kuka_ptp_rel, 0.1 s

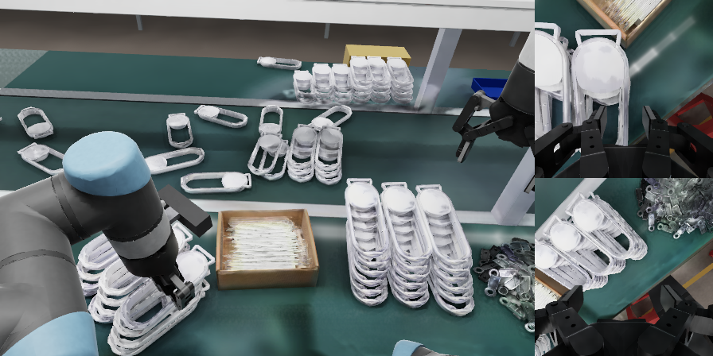R joints -204 -116 117 -90 -89 18, 330 -284 302, -2 2 -100, -67 -75 0, 85. L joints -237 -128 155 -125 -88 -17, 239 185 102, 10 -8 -99, -64 -77 0, 41. Camera -92 39 632, 76 0 -65, 3 -100 3

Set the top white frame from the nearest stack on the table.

L: PTP_REL {A1 0.11, A2 0.78, A3 0.37, A4 -1.12, A5 -0.06, A6 0.10}
L: GRIP(16.3)
